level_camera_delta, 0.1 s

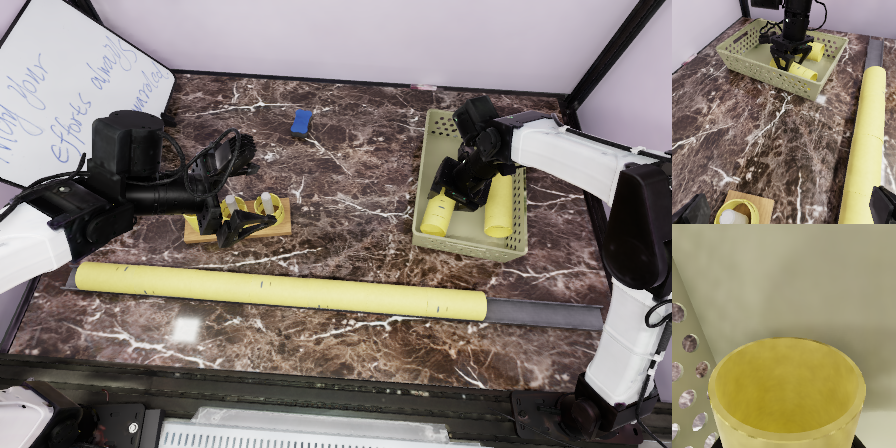R 238 695 415, -21 97 9, 90 23 -36, 51. L -106 504 308, 83 47 29, 33 -1 -94, 91. Camera 724, 2 89 46, 100 -2 0

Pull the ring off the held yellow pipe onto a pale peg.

R501469499498500502459 L500500500500500500501
